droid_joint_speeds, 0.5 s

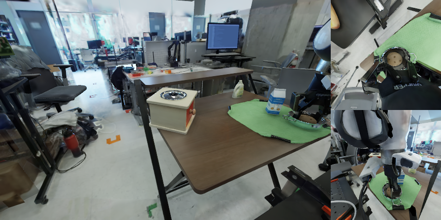R joints -7 30 -9 -136 20 170 3, 479 -162 24, 7 -2 -100, 61 79 3, 55. Camera 260 448 288, 84 -29 -46, -34 -94 -3

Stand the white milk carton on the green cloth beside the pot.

[0.21, -0.27, -0.23, -0.03, -0.16, -0.26, 0.13, 0.35]
